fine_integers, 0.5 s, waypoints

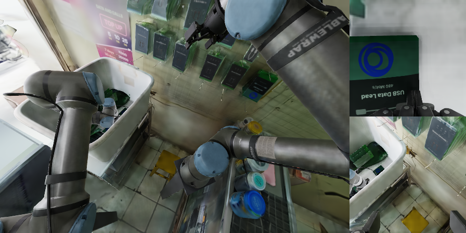R 370 -353 435, 48 3 -88, 2 -100 -2, 88. L 585 34 -349, -1 0 -100, 73 -68 0, 4. Camera -59 -40 663, 49 -36 -80, -37 -91 19
36953,-35281,43528,-30235,-315,-7705,8758,58488,3366,-34940,-28803,-12543,135,386

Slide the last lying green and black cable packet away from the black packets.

36951,-35285,43531,-30198,-323,-7753,8754,58413,3180,-35140,-28741,-12513,79,406
